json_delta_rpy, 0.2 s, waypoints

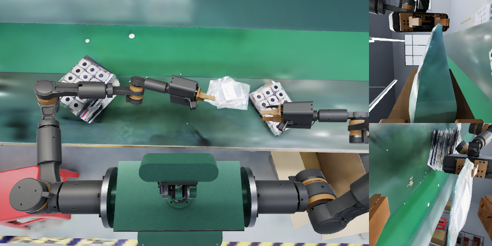R 279 -301 266, 14 92 -37, 5 37 93, 49. L 342 -113 267, -26 -97 0, -1 0 -100, 6. Camera -45 -5 1122, 33 -1 -94, 0 -100 1

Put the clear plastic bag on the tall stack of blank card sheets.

{"right": {"rotation": {"roll": 0.0, "pitch": -0.1, "yaw": 0.0}, "grip": 0.66}, "left": {"position": {"x": 33.3, "y": 38.0, "z": 17.0}, "rotation": {"roll": -2.5, "pitch": -1.5, "yaw": 1.6}, "grip": 0.00}}
